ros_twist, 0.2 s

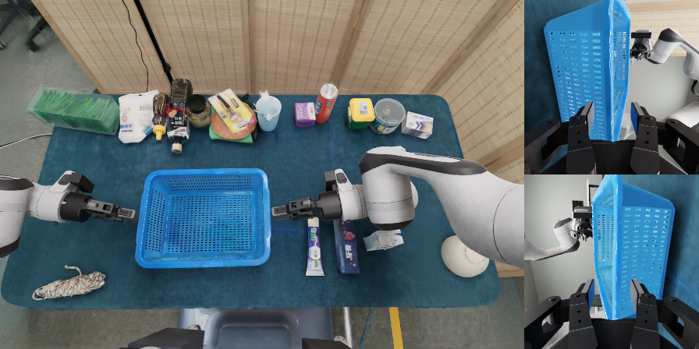R 417 -56 114, -16 96 -21, 3 -21 -98, 42. L 384 343 112, -6 -98 -19, 0 -19 98, 42. Camera 226 -19 850, 38 2 -93, 6 -100 0

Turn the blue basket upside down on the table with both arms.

right_twist: {linear: {x: -0.003, y: 0.027, z: -0.005}, angular: {x: 0.00, y: 0.00, z: 0.00}}
right_gripper: {position: 0.042}
left_twist: {linear: {x: -0.001, y: -0.023, z: -0.005}, angular: {x: 0.00, y: 0.00, z: 0.00}}
left_gripper: {position: 0.042}
